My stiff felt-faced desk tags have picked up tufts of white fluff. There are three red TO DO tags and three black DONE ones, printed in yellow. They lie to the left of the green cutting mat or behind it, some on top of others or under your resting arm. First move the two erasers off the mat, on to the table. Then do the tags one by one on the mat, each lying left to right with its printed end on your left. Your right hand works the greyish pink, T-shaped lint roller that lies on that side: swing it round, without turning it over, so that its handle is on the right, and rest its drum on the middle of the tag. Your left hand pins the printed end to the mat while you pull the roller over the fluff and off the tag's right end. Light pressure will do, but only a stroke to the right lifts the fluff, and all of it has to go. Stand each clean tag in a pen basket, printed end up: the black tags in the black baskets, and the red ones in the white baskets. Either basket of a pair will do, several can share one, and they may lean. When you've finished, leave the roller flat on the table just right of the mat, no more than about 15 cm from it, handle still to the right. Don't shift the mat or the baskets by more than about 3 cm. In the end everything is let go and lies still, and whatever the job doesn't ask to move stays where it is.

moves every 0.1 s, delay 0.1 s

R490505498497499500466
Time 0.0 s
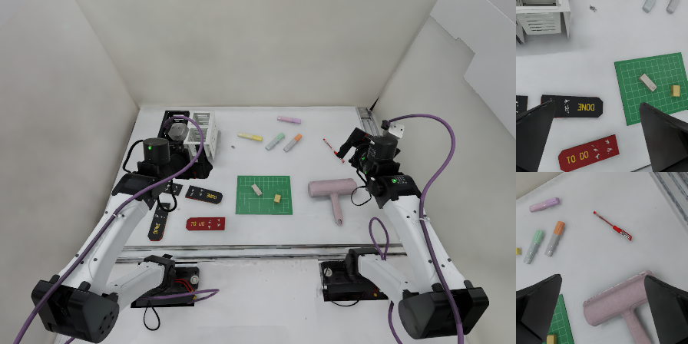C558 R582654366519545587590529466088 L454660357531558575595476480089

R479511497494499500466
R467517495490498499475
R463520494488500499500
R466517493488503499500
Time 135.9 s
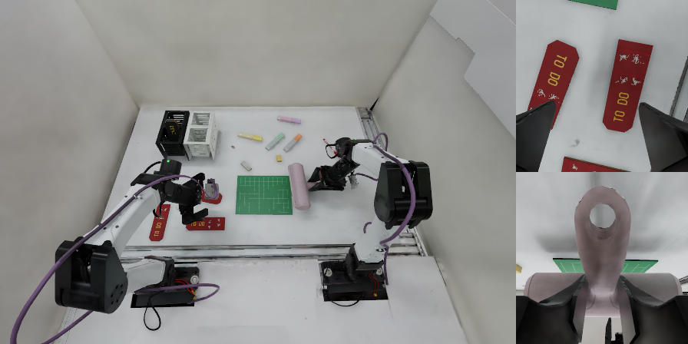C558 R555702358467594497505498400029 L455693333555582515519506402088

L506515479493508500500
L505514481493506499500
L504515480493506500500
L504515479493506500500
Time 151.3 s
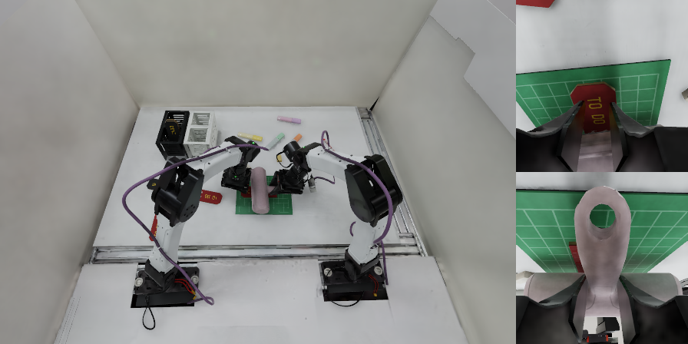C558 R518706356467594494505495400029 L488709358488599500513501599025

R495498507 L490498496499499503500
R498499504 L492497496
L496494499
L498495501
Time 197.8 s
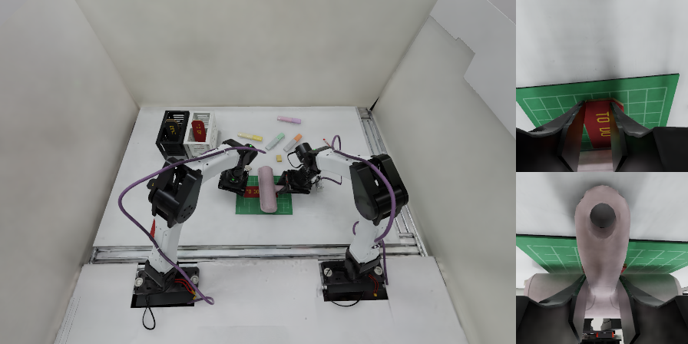C558 R525709358463593498506500400029 L485711356486599500514502599024

R547518496499501484490 L498518501
R546518495499500484490 L497518500
R546518494499500484490 L497518500
R546519493498500484490 L497518500
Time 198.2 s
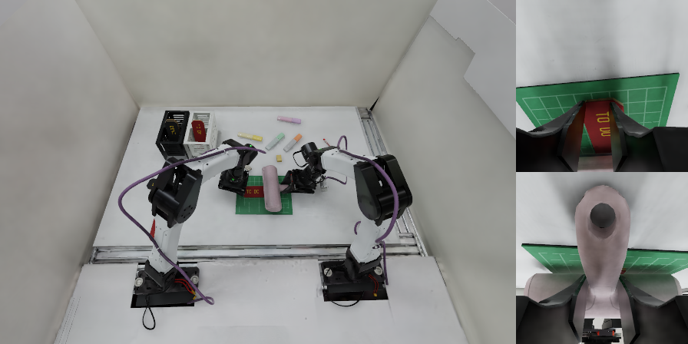C558 R530709359463593499505501400029 L485711356486599500514502599024

R545519493498500484490 L497518500
R546516493497500486490 L497518500
R548514492497500488490 L497518500
R551510492497500490490 L497518501
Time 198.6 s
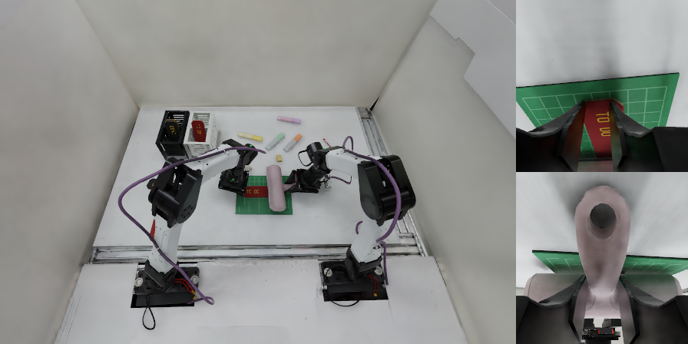C558 R534710360462593500505502400029 L485711356486599500514502599024

R548507491497500493490 L497518500
R542498490497498496490 L499507501
R538492490498497498490 L502498501
R534480490499496498490 L502489502
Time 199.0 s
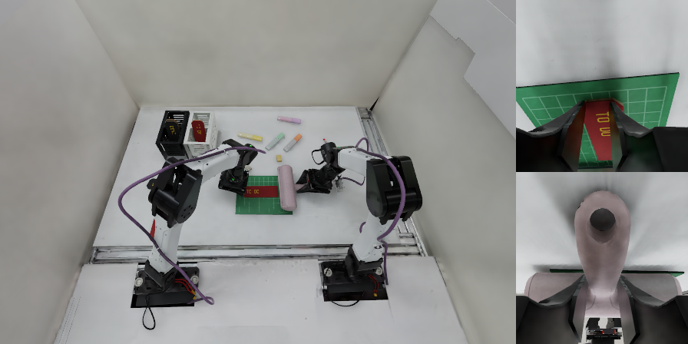C558 R546710360464593499502500400029 L485711356487599500514502599024

R530468491499497498490 L503480502
R518469493500496498490 L504482501500498496540
R509473497501496499490 L505488499499496489540
R503483498501497500490 L507493497498494483540
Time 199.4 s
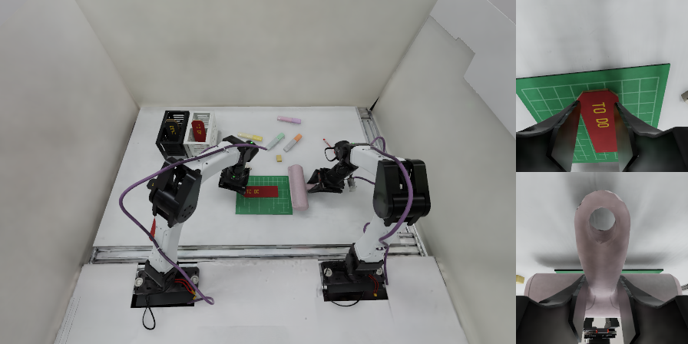C558 R555706358466594497502498400029 L486708357487599499514502599049

R501489497 L510492499499493477520
R501490499 L515488504501493474515
R501490500 L520486506503493472506
R501491501 L523486507503493471500
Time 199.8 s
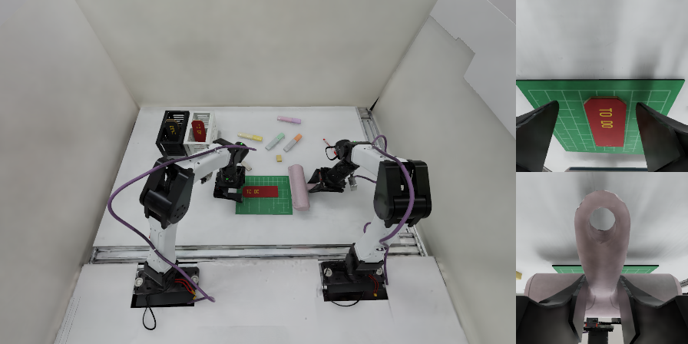C558 R555705357466594496503497400029 L485710355503600494506505600081

R501492502 L523487506503494471500
R500494502 L521491507503495477500
R500498501 L518494508504497484500
L516493509504498489500
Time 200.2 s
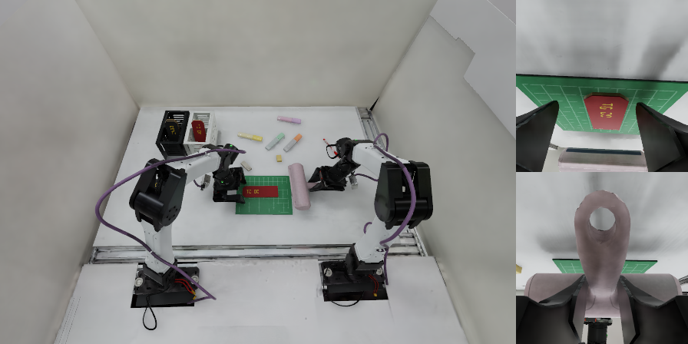C558 R555703358466594497505498400029 L487711354521598494502506600082

L513495507504499492500
L510497505503499494500
L508499504502499495500
L508500504502499496500
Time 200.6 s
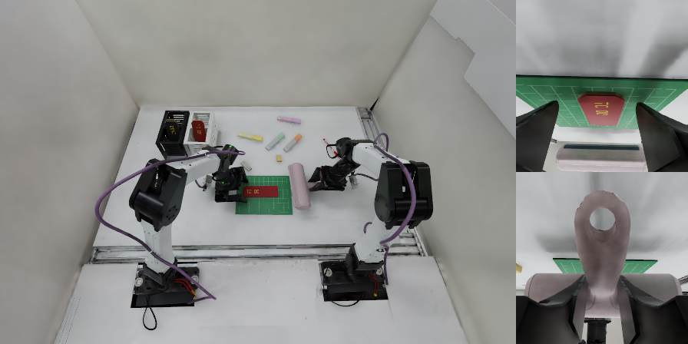C558 R555702358466594497505498400029 L489712356527596496502503600082

L507501504501499496500
L506503502501499497500
L506504501500499497500
L506504501500499497500
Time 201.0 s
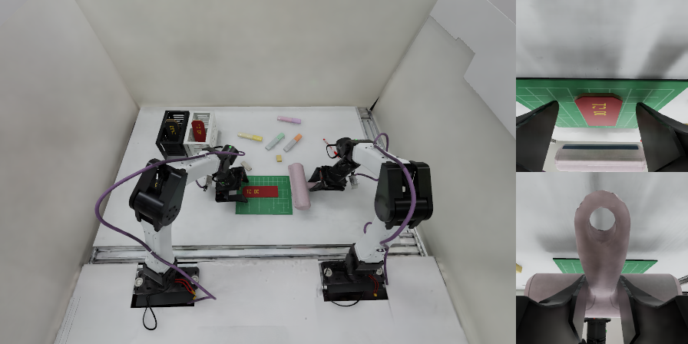C558 R555702358466594497505498400029 L489712356528596498502502600082

L506502502500499497500
L506502502500499497500
L506502501
L505502500
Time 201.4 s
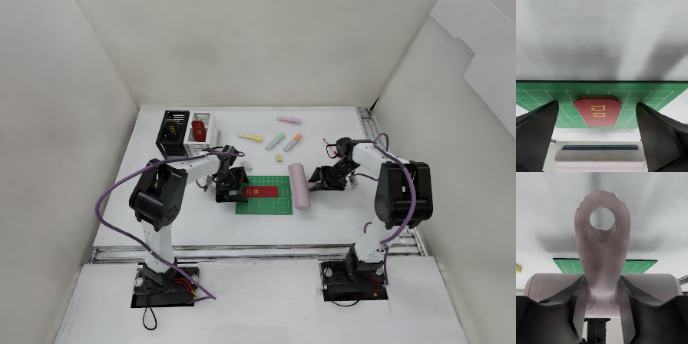C558 R555702358466594497505498400029 L489712357529596499502501600082

L505502500
L505501500
L503501500
L502502499
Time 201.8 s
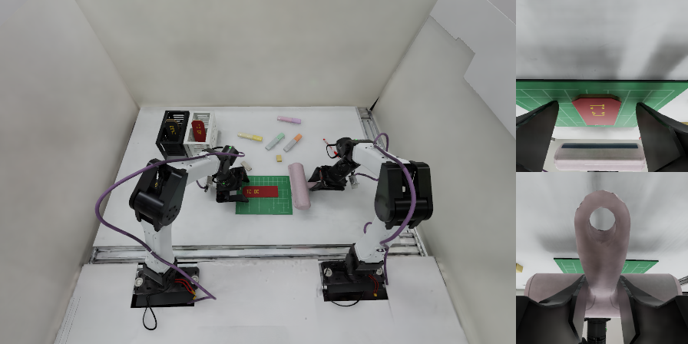C558 R555702358466594497505499400029 L490713357530595499501501600082

hold
hold
hold
hold
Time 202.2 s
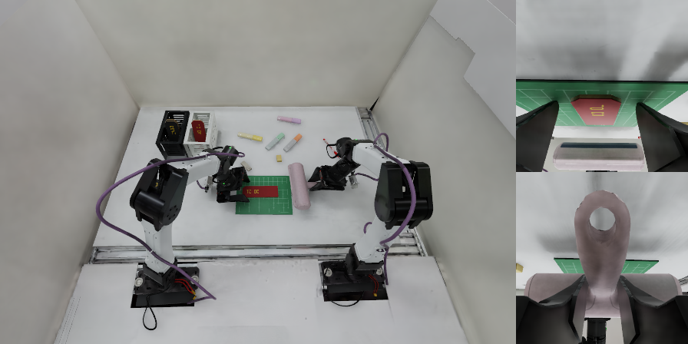C558 R555702358466594497505499400029 L491713357531595499500501600082

L500501499499500501460
L500500499499500501460
L500500499499500501469
L500500499499500501492
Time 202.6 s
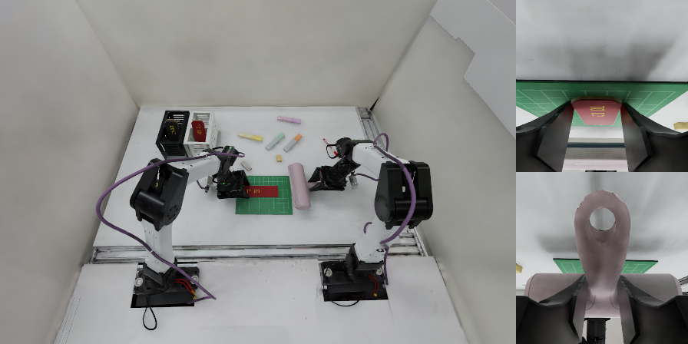C558 R555702358466594497505499400029 L491713357531595499500501600049

L500500499499500501491
L500500499499500501492
L500491499
L501481498
L500469508506503499490
